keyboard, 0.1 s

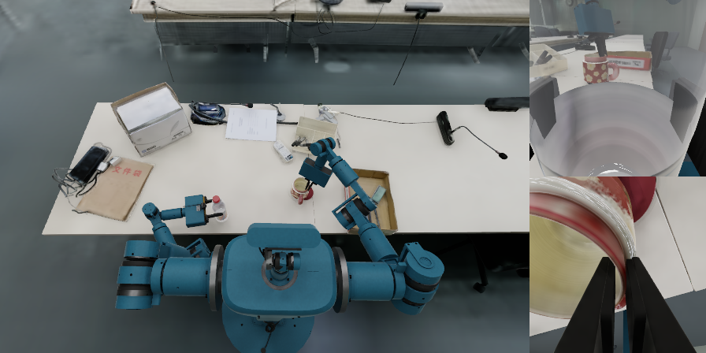R 238 1354 653, -19 95 -25, 85 3 -52, 6. L -194 1308 525, 99 0 16, 16 0 -99, 62. Camera 1469, 1 88 47, 100 -1 0

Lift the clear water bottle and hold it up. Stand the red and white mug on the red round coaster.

R> d4 w1 x6 L> x41
